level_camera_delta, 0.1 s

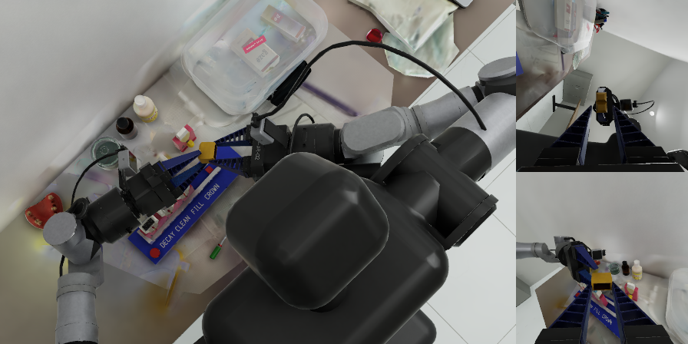R -83 1205 272, -98 21 2, 7 26 96, 36. L -114 1206 260, 80 1 61, -20 -94 27, 40. Camera 1439, 0 98 19, 100 0 0

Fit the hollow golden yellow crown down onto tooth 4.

R500500500500500500464 L505501502500500500501
